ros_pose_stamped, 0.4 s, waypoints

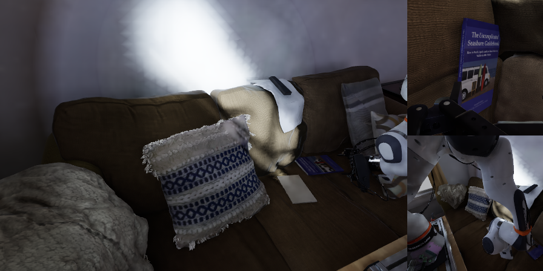R 510 -217 290, 76 -1 -65, 65 0 76, 87. Camera -15 762 994, 76 -33 -56, -36 -93 7
pose: {position: {x: 0.5102, y: -0.2173, z: 0.2902}, orientation: {x: 0.643, y: 0.640, z: 0.294, w: 0.300}}
gripper: {position: 0.0870}

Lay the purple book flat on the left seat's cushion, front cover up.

pose: {position: {x: 0.5250, y: -0.2407, z: 0.2826}, orientation: {x: 0.656, y: 0.614, z: 0.299, w: 0.320}}
